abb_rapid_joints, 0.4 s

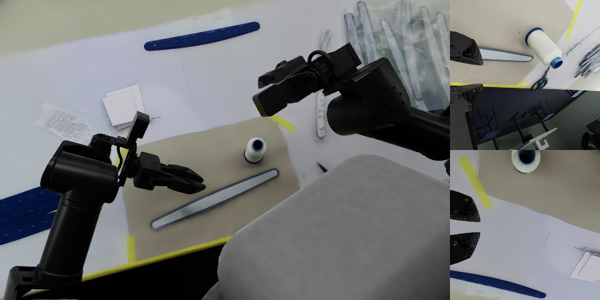R joints -31 -45 45 -130 43 43 82, 445 -131 173, 37 25 -90, 88 23 42, 14. L joints -17 40 -28 -107 15 64 -88, 276 91 110, -41 -79 -45, -69 -6 72, 27. Camera 155 63 860, 24 -8 -97, -30 -95 0
T_ROB_R: MoveAbsJ [-30.7,-45.0,45.3,-130.5,42.8,43.5,81.7], vmax, fine, tool0;
T_ROB_R: g_MoveTo 14.4;
T_ROB_L: MoveAbsJ [-17.1,39.6,-27.5,-106.8,14.9,64.2,-88.0], vmax, fine, tool0;
T_ROB_L: g_MoveTo 27.3;

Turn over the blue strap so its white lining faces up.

T_ROB_R: g_MoveTo 15.2;
T_ROB_L: MoveAbsJ [-19.6,42.8,-26.3,-111.0,18.5,68.4,-88.3], vmax, fine, tool0;
T_ROB_L: g_MoveTo 27.8;
